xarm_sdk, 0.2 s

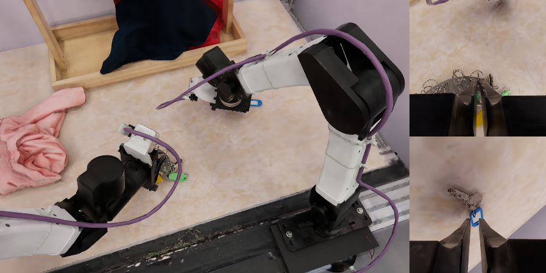R 362 -255 29, 48 -23 -84, 74 -40 54, 12. L 237 1 86, 66 -70 -27, -73 -69 0, 6. Camera -118 3 724, 50 -15 -85, -30 -95 -1
right.set_servo_cartesian([362.4, -255.1, 28.9, 147.6, -1.2, 62.3])
right.set_gripper_position(118)
left.set_servo_cartesian([236.8, 1.0, 85.6, -179.8, -74.5, -46.8])
left.set_gripper_position(55)

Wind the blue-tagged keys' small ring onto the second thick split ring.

right.set_servo_cartesian([362.5, -254.5, 28.5, 147.4, -1.6, 62.2])
right.set_gripper_position(115)
left.set_servo_cartesian([236.7, 1.0, 85.5, -179.7, -74.6, -46.9])
left.set_gripper_position(0)
